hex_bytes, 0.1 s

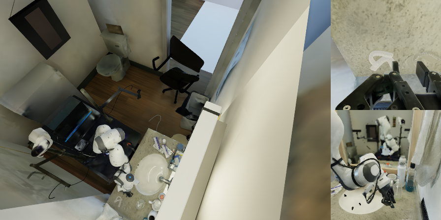R -376 1683 -67, -26 88 -39, 84 1 -55, 33. Camera 1782, 0 90 44, 100 0 0

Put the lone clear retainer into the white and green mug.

7C48228958097F280E9FB
